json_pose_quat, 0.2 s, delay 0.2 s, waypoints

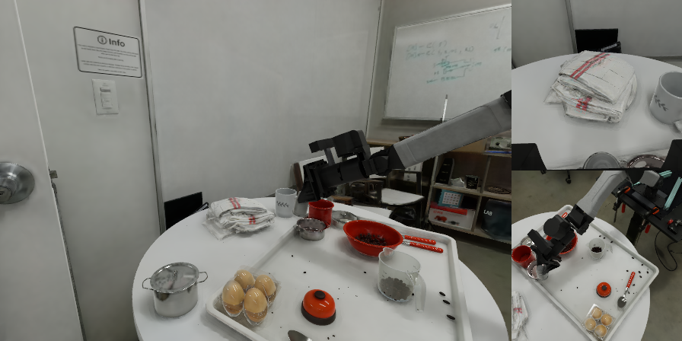R 674 -14 160, 90 -3 -43, -4 -100 0, 35. Camera 347 613 424, 61 -75 -25, -77 -64 1
{"arm": {"position": [0.674, -0.014, 0.160], "rotation": [0.010, 0.845, -0.017, 0.534], "gripper": 0.035}}

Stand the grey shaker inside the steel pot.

{"arm": {"position": [0.688, -0.077, 0.145], "rotation": [0.031, 0.863, -0.050, 0.501], "gripper": 0.020}}
